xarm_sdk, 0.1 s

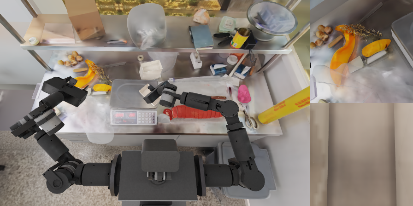R 477 37 175, 33 33 -88, 71 -71 0, 76. L 422 406 386, 75 -2 -66, -33 -88 -35, 86. Camera -3 25 1098, 41 -2 -91, 1 -100 2
right.set_servo_cartesian([476.7, 37.2, 175.2, 179.7, -28.0, 45.2])
right.set_gripper_position(756)
left.set_servo_cartesian([421.9, 406.3, 386.3, -151.9, -41.8, -40.2])
left.set_gripper_position(850)

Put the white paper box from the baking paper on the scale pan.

right.set_servo_cartesian([471.8, 45.1, 154.9, 180.5, -28.1, 46.0])
right.set_gripper_position(743)
